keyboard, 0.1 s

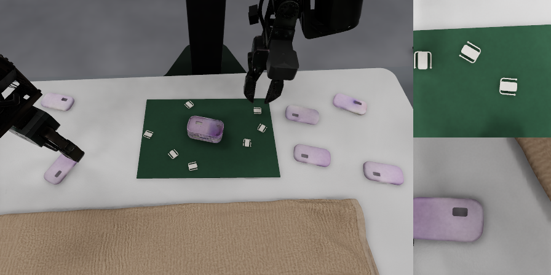R -330 527 237, 0 100 1, -90 0 43, 59. L 135 519 387, -1 99 -14, -100 0 7, 29. Camera 559, 0 88 47, 100 1 0

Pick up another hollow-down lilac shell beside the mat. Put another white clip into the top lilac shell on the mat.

R> a3 f1 s1 e1 L> x1
